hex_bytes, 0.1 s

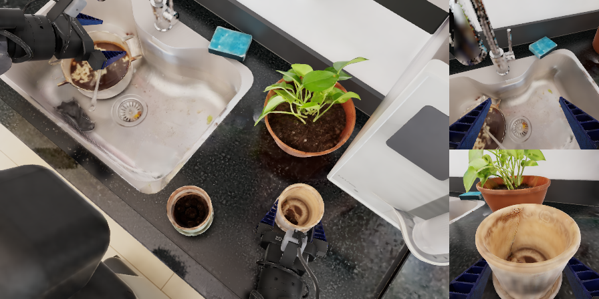R 166 917 175, 27 20 94, 96 1 -28, 91. L -262 788 549, 66 59 47, 59 -1 -81, 103. Camera 971, 0 94 33, 100 0 0

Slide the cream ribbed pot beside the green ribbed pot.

7E97037EC8A97FA7E281B800800800800800800000
